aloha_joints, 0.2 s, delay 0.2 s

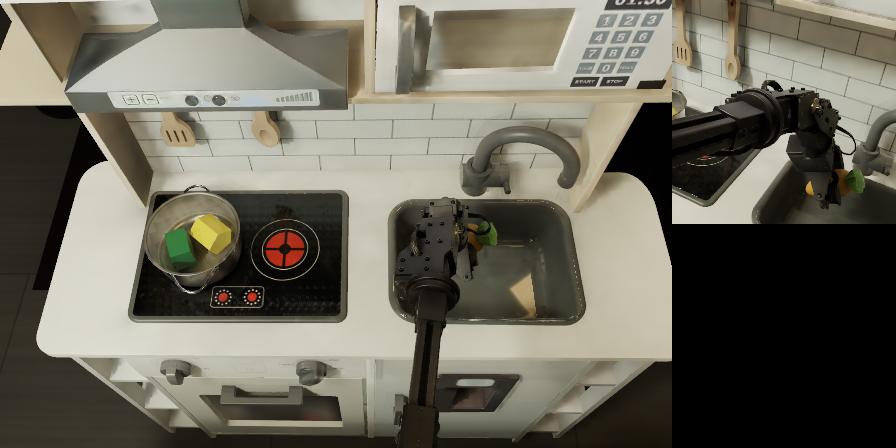R joints -13 3 11 -17 49 -102, 357 -119 49, 40 -30 -87, -91 -19 -36, 37. Camera -5 16 727, 50 2 -86, -4 -100 -5
[-0.222, 0.052, 0.200, -0.299, 0.851, -1.788, 0.73]

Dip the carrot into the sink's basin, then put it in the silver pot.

[0.031, -0.067, 0.187, -0.313, 0.941, -1.994, 0.60]
